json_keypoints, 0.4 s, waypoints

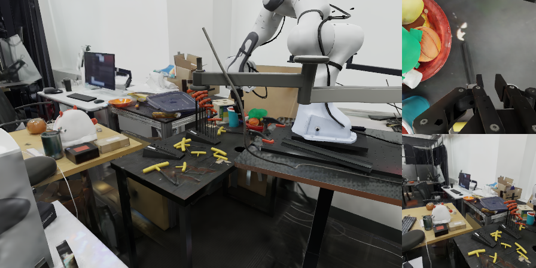R 417 -383 125, -21 -1 -98, -2 100 0, 23. Camera -63 1025 594, 44 -82 -37, -88 -47 -1
{"arm": {"points": [442.5, -381.7, 242.2, 417.5, -404.0, 125.0, 416.7, -361.4, 124.8]}}

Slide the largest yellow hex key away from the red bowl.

{"arm": {"points": [506.0, -387.6, 132.5, 499.9, -415.9, 13.0, 487.6, -364.0, 13.3]}}
